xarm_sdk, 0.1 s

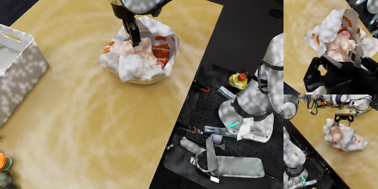R 486 29 177, -5 -14 -99, -74 67 -6, 88. Camera 240 437 658, 20 -40 -89, -89 -46 1
arm.set_servo_cartesian([485.9, 28.6, 176.5, -176.7, -7.5, -132.5])
arm.set_gripper_position(848)

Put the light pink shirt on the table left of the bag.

arm.set_servo_cartesian([479.9, 22.5, 143.1, -176.7, -7.4, -132.2])
arm.set_gripper_position(850)
